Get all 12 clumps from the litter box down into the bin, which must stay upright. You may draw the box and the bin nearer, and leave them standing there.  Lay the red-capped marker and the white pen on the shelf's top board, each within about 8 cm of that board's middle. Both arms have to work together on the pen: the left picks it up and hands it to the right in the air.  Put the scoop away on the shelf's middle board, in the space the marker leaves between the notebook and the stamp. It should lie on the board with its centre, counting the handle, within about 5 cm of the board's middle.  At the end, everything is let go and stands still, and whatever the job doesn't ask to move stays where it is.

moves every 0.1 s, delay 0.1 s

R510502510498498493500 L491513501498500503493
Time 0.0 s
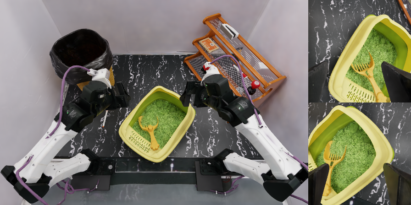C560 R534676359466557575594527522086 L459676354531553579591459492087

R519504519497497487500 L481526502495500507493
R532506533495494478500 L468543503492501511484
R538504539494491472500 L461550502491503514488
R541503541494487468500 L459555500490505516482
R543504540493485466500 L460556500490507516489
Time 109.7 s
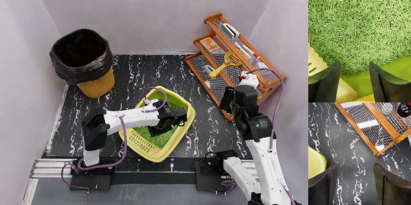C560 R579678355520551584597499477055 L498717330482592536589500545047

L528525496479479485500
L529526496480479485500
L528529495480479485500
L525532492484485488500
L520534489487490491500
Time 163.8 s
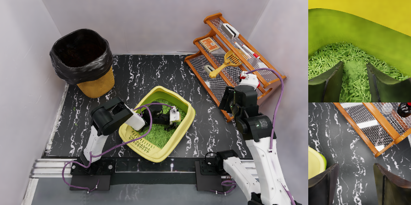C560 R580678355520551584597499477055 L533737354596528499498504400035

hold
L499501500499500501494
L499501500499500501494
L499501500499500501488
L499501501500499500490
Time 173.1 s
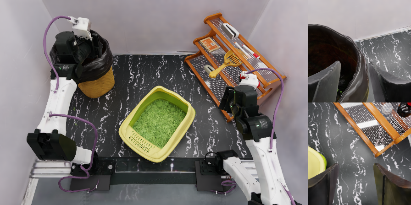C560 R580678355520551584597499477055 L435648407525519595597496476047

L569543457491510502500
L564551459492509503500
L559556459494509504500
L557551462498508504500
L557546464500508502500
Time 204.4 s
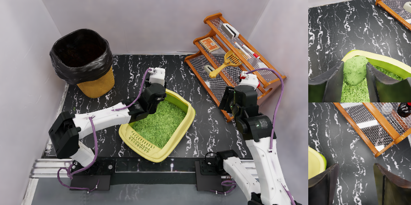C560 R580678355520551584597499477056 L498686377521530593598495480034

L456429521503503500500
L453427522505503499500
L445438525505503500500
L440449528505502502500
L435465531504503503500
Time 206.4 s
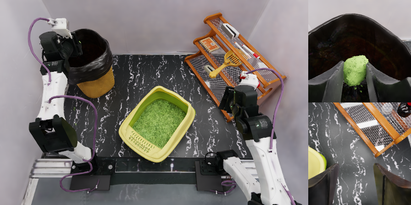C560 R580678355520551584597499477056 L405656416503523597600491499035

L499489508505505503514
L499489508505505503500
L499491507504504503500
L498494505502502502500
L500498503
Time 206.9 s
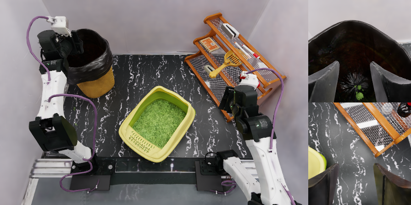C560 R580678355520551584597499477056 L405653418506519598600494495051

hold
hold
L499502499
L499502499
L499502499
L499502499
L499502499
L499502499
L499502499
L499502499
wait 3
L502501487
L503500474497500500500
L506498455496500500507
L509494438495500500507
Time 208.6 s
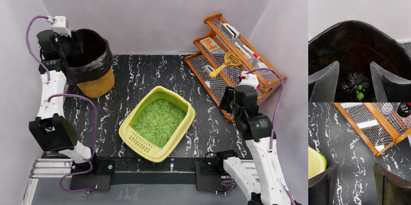C560 R580678355520551584597499477056 L405654417506520598600494495052

L511492429495501501509
L513494428494501501505
L513503431492502501507
L513512434489502500505
L512517440488503500506
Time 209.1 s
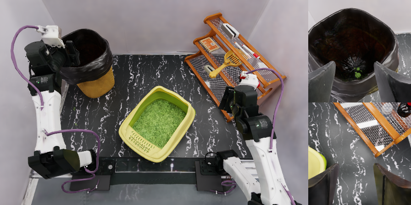C560 R580678355520551584597499477056 L407645391504521598600495497064

L511517444488503499500
L510518457489503499500
L510517467491503499500
L509515481493504499500
L507512490495503499500
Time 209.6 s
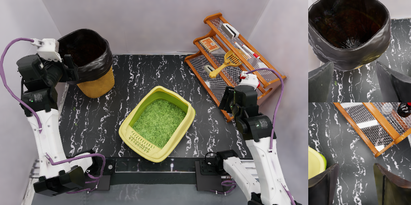C560 R580678355520551584597499477056 L409646373503529596600495498068

L505510495496503500500
L504507497498503500500
L504505498498503500500
L504504498
L504504499
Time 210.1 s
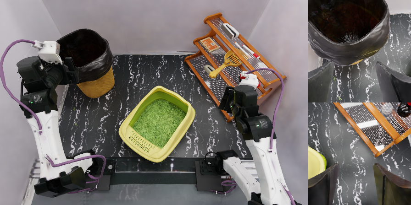C560 R580678355520551584597499477056 L410648372505532595600494497068

L503503499
L502502500
L501502500
hold
hold
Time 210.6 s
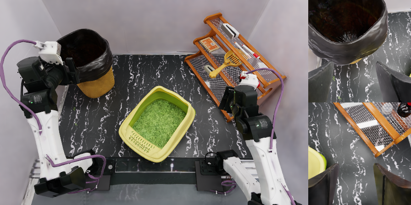C560 R580678355520551584597499477056 L410648372506533594600495495068

hold
hold
hold
hold
hold
hold
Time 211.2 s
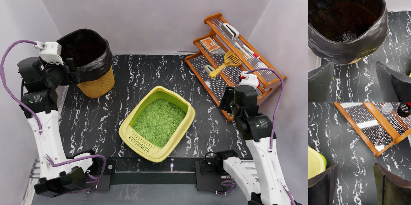C560 R580678355520551584597499477056 L410649372507533594600494495068

hold
hold
hold
hold
hold
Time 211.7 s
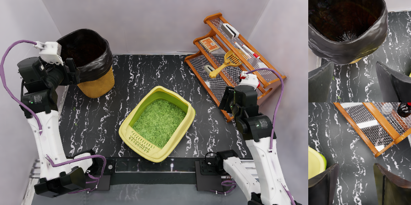C560 R580678355520551584597499477056 L410649371507533594600494495068

hold
hold
hold
hold
hold
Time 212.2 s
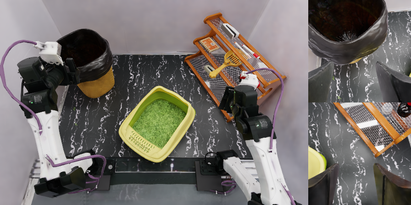C560 R580678355520551584597499477056 L410649371507533594600494495068

done
